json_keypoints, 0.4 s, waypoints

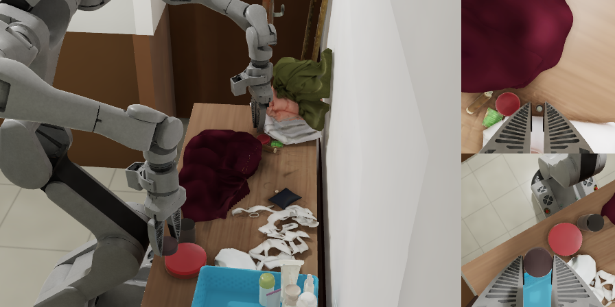R 424 -389 159, 0 0 -100, 40 92 0, 54. L 537 357 22, 0 -1 -100, -51 86 -1, 22. Camera 787 -1484 1261, -15 79 -59, 98 18 0
{"right": {"points": [424.4, -388.9, 278.6, 409.2, -422.6, 158.6, 438.9, -354.9, 158.7]}, "left": {"points": [536.2, 358.1, 142.3, 525.9, 375.6, 22.1, 547.4, 339.3, 22.4]}}

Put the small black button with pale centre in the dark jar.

{"right": {"points": [424.4, -388.9, 278.7, 412.0, -416.2, 158.6, 436.2, -361.0, 158.7]}, "left": {"points": [534.4, 359.9, 132.3, 523.6, 378.8, 12.3, 545.8, 341.3, 12.3]}}
